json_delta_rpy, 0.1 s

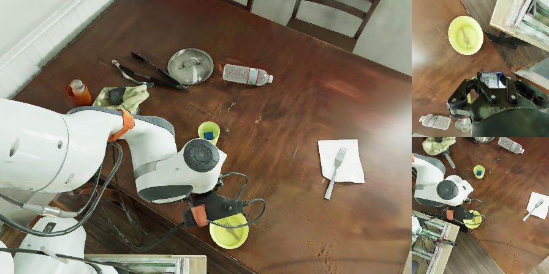R 282 240 142, -6 5 -100, -95 -30 4, 57. Camera 317 -4 1011, -1 45 -89, 100 1 -1

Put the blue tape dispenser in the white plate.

{"arm": {"position": {"x": -19.6, "y": 17.3, "z": -3.9}, "rotation": {"roll": 2.6, "pitch": 0.6, "yaw": 1.3}, "grip": 0.20}}
